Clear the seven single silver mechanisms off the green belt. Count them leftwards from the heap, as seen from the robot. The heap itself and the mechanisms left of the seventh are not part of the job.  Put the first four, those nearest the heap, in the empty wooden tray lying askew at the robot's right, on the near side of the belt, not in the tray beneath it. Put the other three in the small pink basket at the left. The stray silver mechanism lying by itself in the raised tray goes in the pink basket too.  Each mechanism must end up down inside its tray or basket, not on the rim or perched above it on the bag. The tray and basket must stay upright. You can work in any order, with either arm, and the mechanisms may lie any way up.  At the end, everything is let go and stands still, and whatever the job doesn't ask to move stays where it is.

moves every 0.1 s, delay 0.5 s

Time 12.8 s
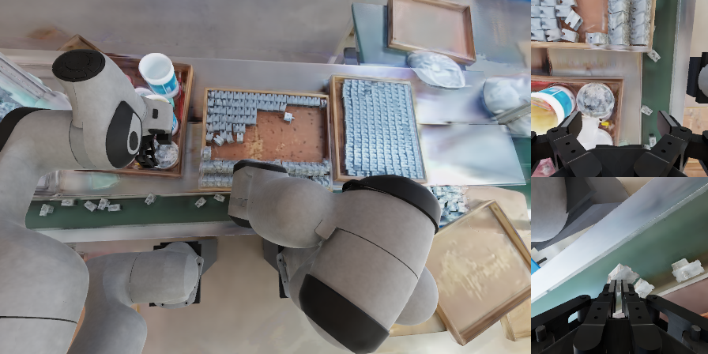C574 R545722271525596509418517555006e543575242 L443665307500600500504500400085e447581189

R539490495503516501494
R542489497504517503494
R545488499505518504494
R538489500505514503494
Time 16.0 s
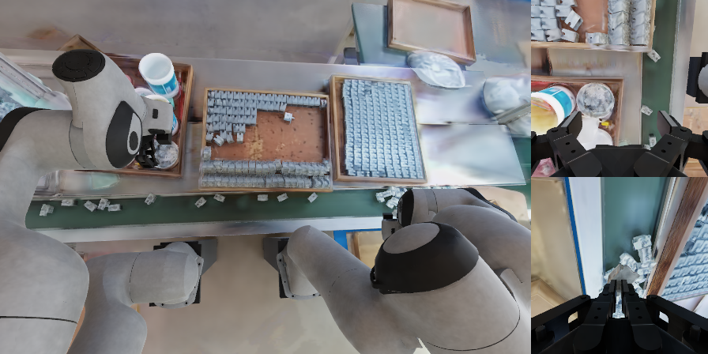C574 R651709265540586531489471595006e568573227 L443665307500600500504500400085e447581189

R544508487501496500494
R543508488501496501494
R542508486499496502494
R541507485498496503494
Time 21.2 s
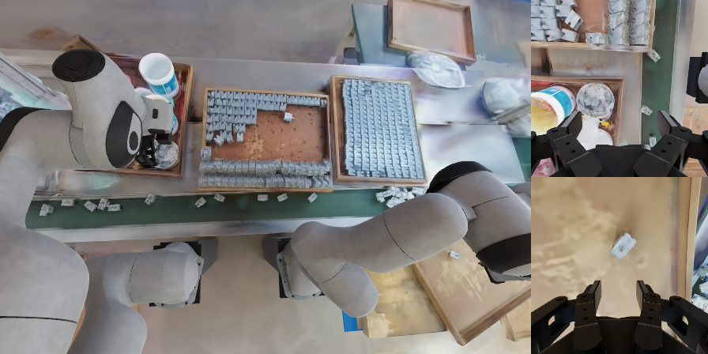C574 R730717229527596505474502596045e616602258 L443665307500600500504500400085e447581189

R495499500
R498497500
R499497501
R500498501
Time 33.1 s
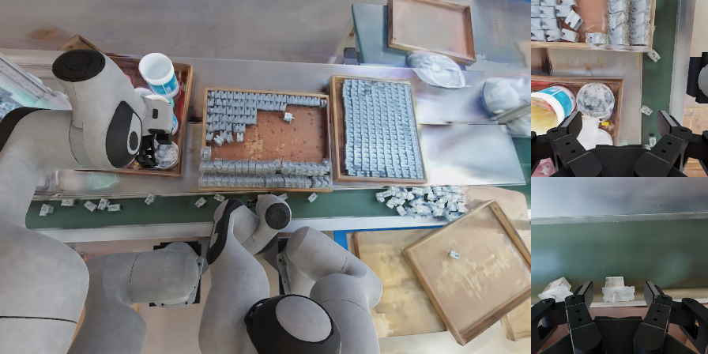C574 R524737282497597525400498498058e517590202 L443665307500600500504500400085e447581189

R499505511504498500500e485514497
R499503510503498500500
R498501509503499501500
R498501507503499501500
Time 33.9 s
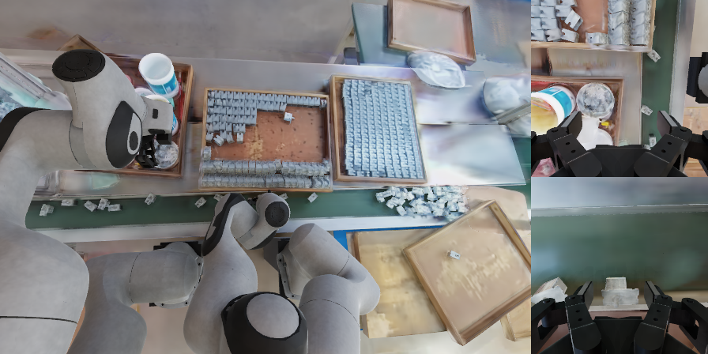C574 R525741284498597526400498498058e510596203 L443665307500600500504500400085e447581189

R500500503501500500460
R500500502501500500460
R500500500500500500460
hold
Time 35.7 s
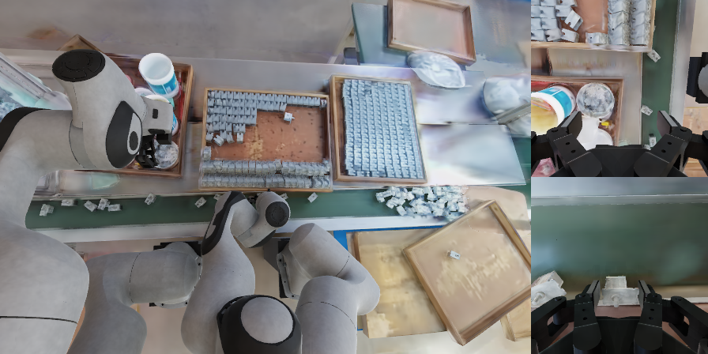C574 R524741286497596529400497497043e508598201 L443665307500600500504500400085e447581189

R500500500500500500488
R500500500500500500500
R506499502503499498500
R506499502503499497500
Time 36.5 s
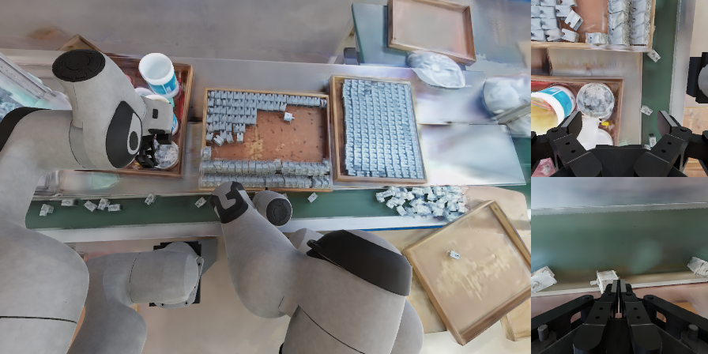C574 R517729283490596525400490498001e533577223 L443665307500600500504500400085e447581189

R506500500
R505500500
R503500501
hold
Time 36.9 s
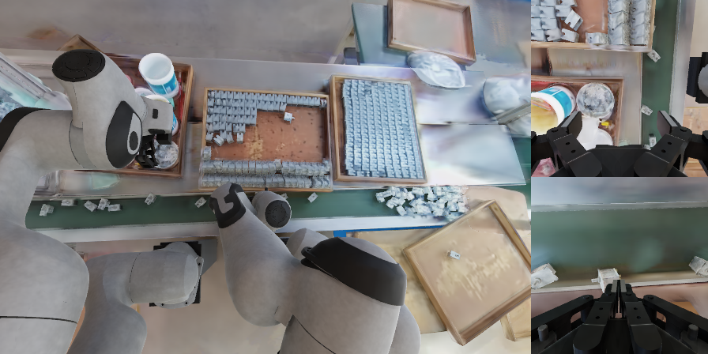C574 R518729284491596526400492497001e532578221 L443665307500600500504500400085e447581189

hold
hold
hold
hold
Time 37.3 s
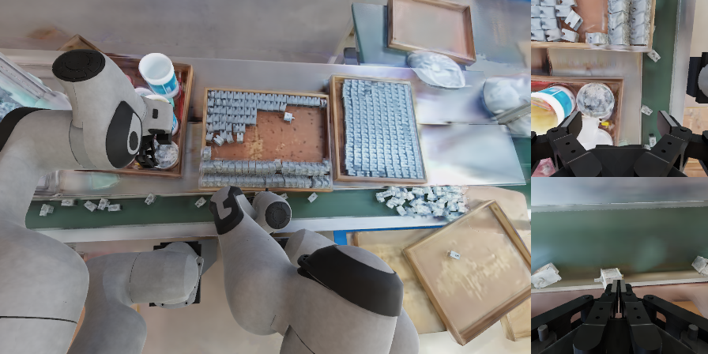C574 R519729284492596527400493498001e531579218 L443665307500600500504500400085e447581189

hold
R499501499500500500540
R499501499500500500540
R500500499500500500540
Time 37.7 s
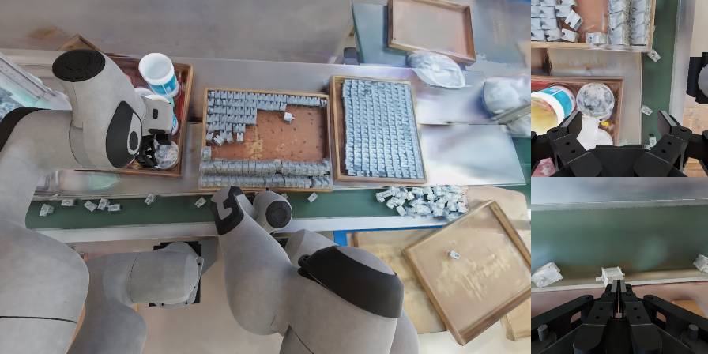C574 R519729284492596527400493498001e531579218 L443665307500600500504500400085e447581189

R500500499500500500540
R500500499500500500538
R500500499500500500529
R500500499500500500521
R500500499500500500512
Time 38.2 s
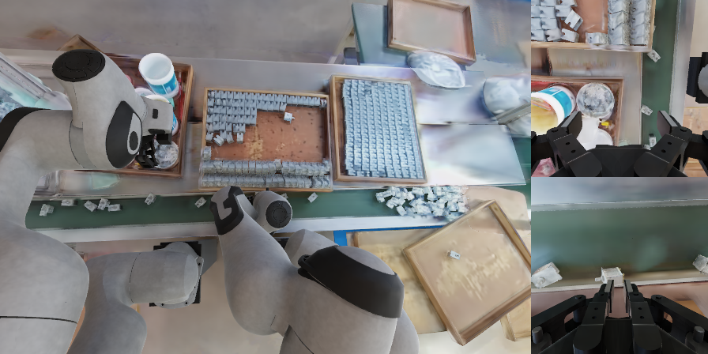C574 R519729284492596527400492498013e531579218 L443665307500600500504500400085e447581189

hold
hold
hold
hold
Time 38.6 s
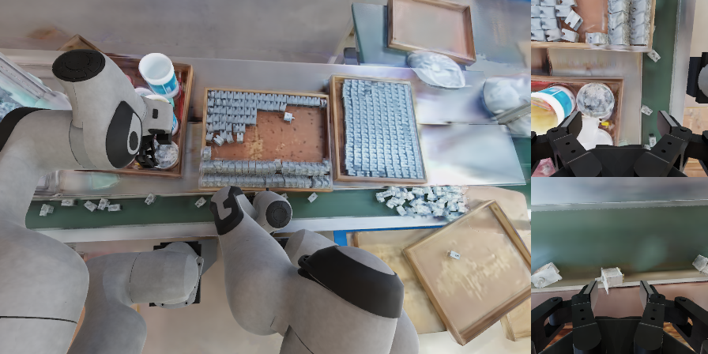C574 R519729284492596527400492498052e531579218 L443665307500600500504500400085e447581189

hold
hold
hold
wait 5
R501500501e499500501
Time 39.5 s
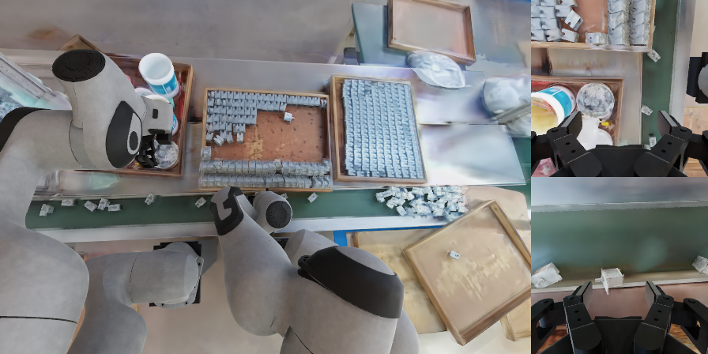C574 R519729284492596527400492498060e531579218 L443665307500600500504500400085e447581189

R502502501e498500504
R504504501500499499500e496501509
R506506501499499498500e494501516
R505507503498499498500e493500522
R504507503498499498500e495500528
R502507502497499499500e498499533
R500506502e501498537
R497504502497500500500e506497538
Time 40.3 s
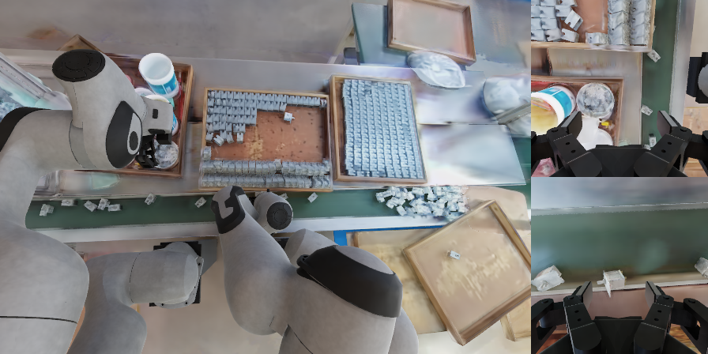C574 R520730283492596527400493498060e530579219 L443665307500600500504500400085e447581189

R495502503e509496537
R492500504497499501500e512496534
R491498505e514496530
R490496505e515496525
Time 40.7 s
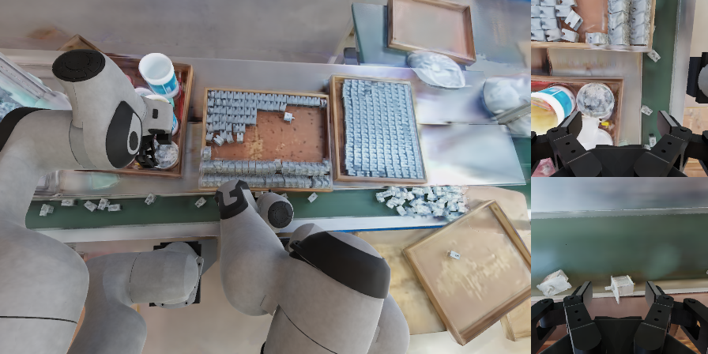C574 R523733282495597525400495498060e528580224 L443665307500600500504500400085e447581189

R491495505499499502500e514496519
R492494506e513496514
R494494505e510497509
R495495504
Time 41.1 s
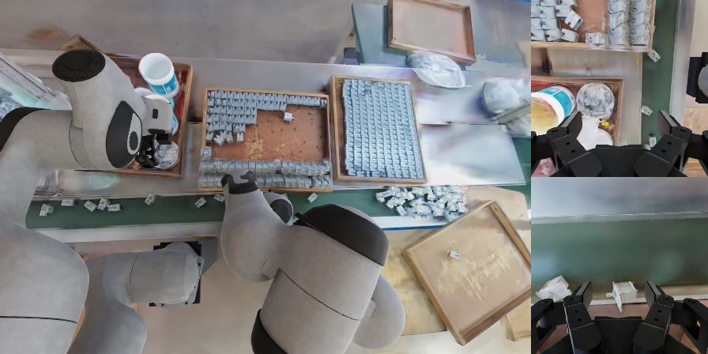C574 R523735282495597522400495498060e528579233 L443665307500600500504500400085e447581189

R496495504
R497495504
R498496504
R498497503
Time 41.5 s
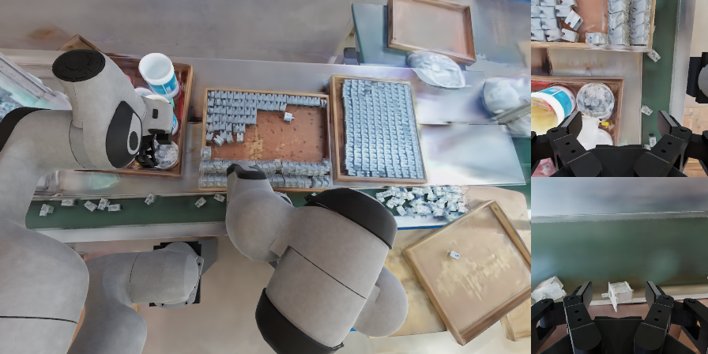C574 R522735282493598521400493498060e530579238 L443665307500600500504500400085e447581189

R499499502
hold
hold
hold
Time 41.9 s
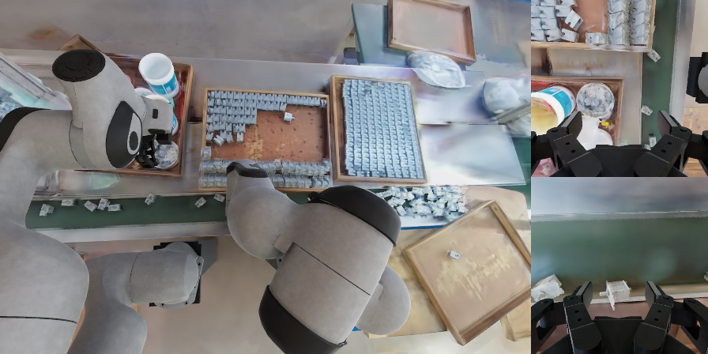C574 R521734282493598520400493497060e531579238 L443665307500600500504500400085e447581189

hold
R501505502505500496500
R502509504509500493500
R503513508514500490500
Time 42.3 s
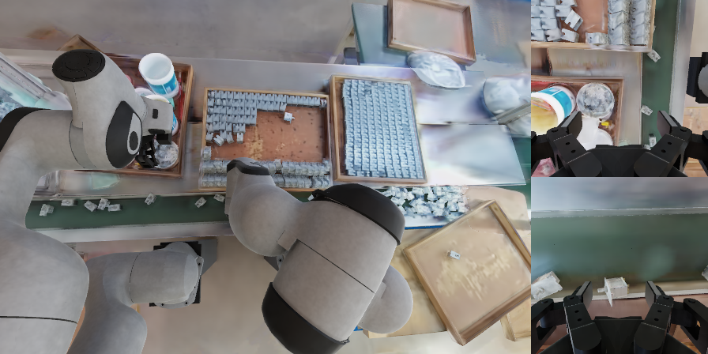C574 R520734283493598521400493497060e532578239 L443665307500600500504500400085e447581189

R503517514517499488500e424543426
R504519519516498490500e429544434
R504519522513499493500
R505517523509500496500
R505512520506501498500
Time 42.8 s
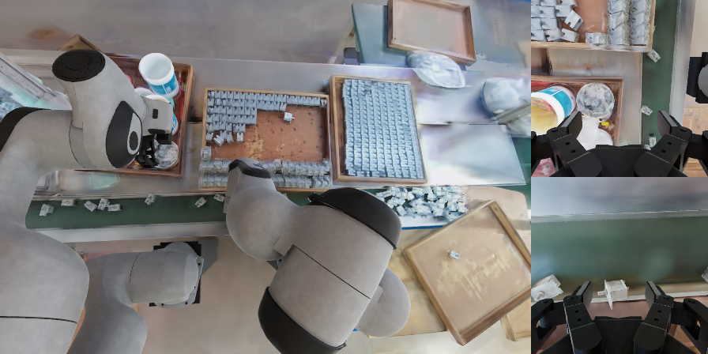C574 R520734281494597523400495498060e529579236 L443665307500600500504500400085e447581189

R503510516504501500500e476522479
R502511513503501501500e479521479
R501511510
R502512507
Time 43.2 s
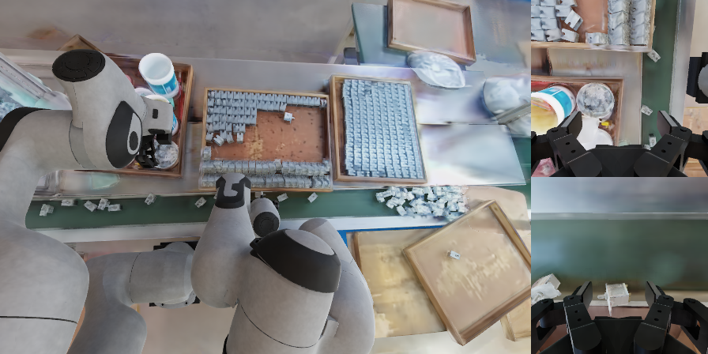C574 R520738282502595532400503496060e515586223 L443665307500600500504500400085e447581189

R502511507
R501509506
R500507506e487515483
R500505506e489513484
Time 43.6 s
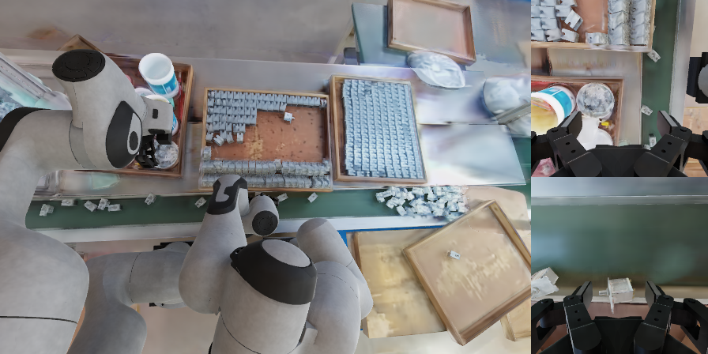C574 R521740286503594535400504497060e510591220 L443665307500600500504500400085e447581189

R499505506
R500504504
R500504504
R501504503501500500460
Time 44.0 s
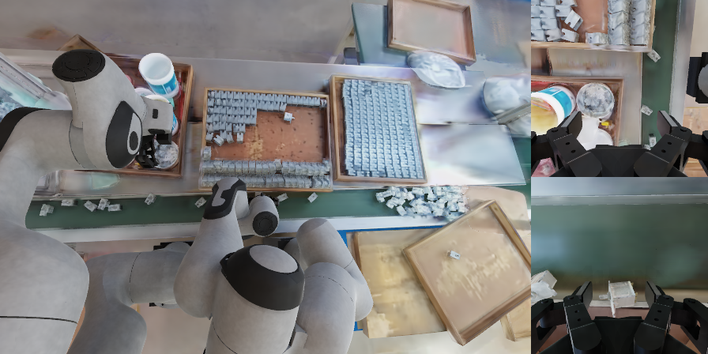C574 R521742286503593536400504497060e507593218 L443665307500600500504500400085e447581189

R502503502501501500460
R502501501500501500460
R502500500500501500460
R501500500499500500460
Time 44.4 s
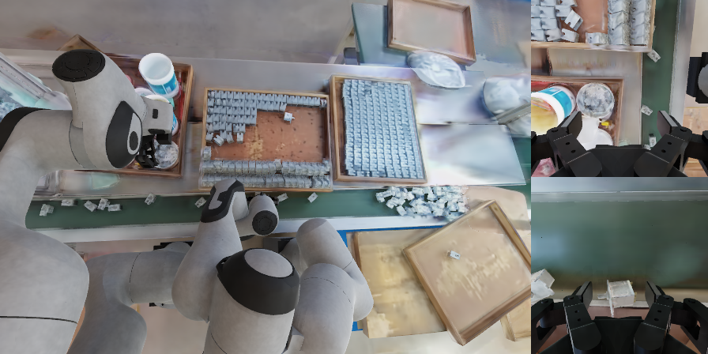C574 R521743287503593536400504497060e506595217 L443665307500600500504500400085e447581189

R501500499499500500460
R501500499499500500460
hold
hold
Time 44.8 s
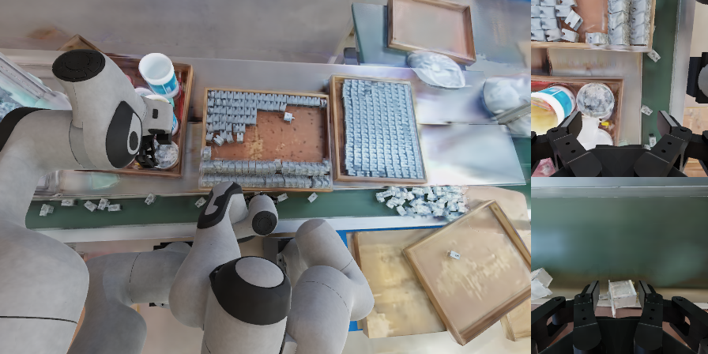C574 R521743288503593537400505497044e504597214 L443665307500600500504500400085e447581189

hold
hold
hold
hold
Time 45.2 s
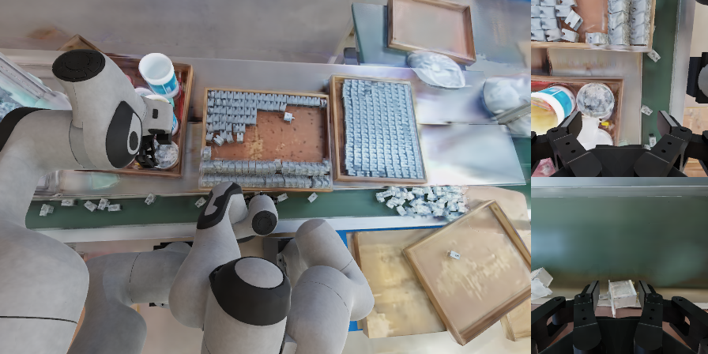C574 R521743288503593537400505497044e504597214 L443665307500600500504500400085e447581189

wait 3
R499500498
R499500498
R499500498
R499500498
R499500498
R499500498
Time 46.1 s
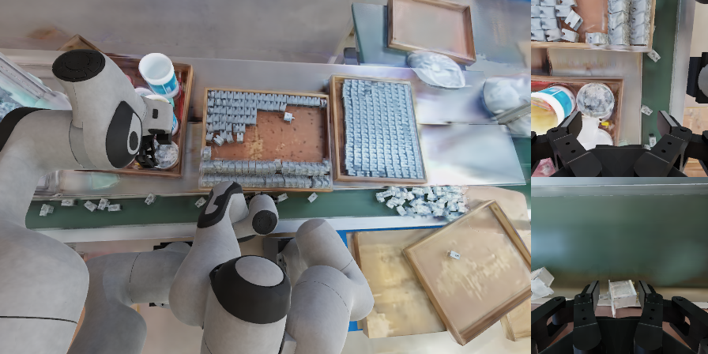C574 R522743288503593537400505497044e504597214 L443665307500600500504500400085e447581189

R499500498
R499500498
R499490494
R498479490
R498469486
R496461485
R497465483497503498490
R499473481494506496490
R502477482491510497490
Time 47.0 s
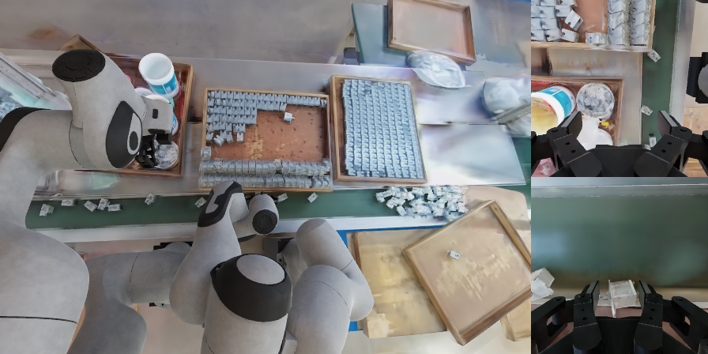C574 R522743288503593536400505497044e504596215 L443665307500600500504500400085e447581189

R502478485489513500490
R502473486488516504490
R502467486487518507490
R503462485487519511490
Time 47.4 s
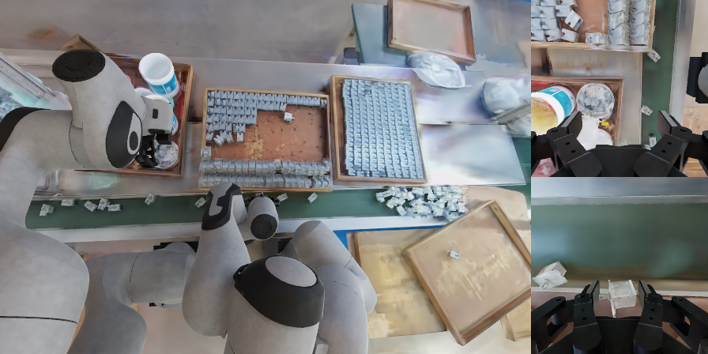C574 R522735284506593536400507498044e514588216 L443665307500600500504500400085e447581189

R502460483487520514490
R503460483488519516490
R506461482488519518490
R509462484490519519490
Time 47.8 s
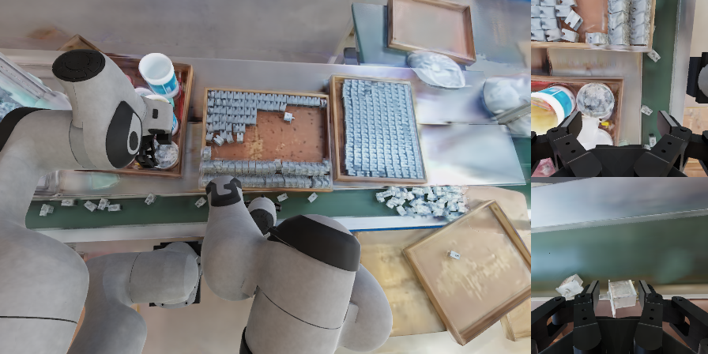C574 R524731279512596526401510510044e524581230 L443665307500600500504500400085e447581189

R511462489492520520490e619506496
R513463494496520520490e613513482
R514464498498520519490
R517466503501519516490
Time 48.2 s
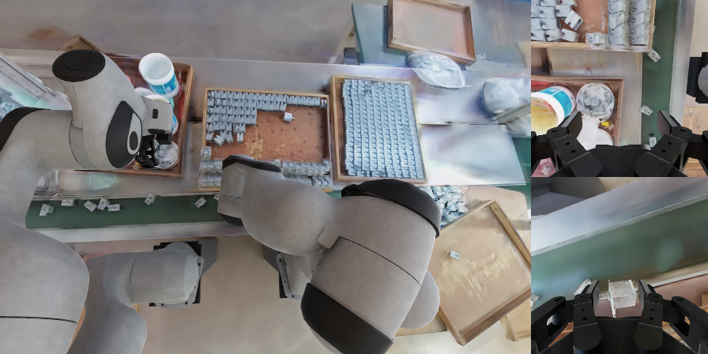C574 R526721277506599515404501528044e546575240 L443665307500600500504500400085e447581189

R519468506503519514490
R524471510504520512490
R528473512505520510490
R534476514506520508490e533521442
